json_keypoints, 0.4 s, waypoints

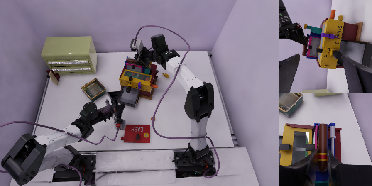R 483 -20 225, 38 79 -49, 92 -29 25, 17. L 264 53 189, 46 -88 -9, -30 -5 -95, 86. Camera -156 -6 958, 51 -3 -86, -4 -100 1
{"right": {"points": [437.3, -114.4, 283.8, 466.0, -14.9, 220.4, 499.7, -25.4, 229.6]}, "left": {"points": [208.3, 158.3, 200.8, 248.2, 49.8, 138.8, 279.8, 55.5, 240.2]}}

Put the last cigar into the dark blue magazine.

{"right": {"points": [435.8, -117.6, 281.9, 473.0, -20.5, 221.1, 491.4, -26.4, 226.4]}, "left": {"points": [208.6, 158.1, 200.4, 248.1, 49.1, 138.7, 280.5, 55.6, 240.3]}}
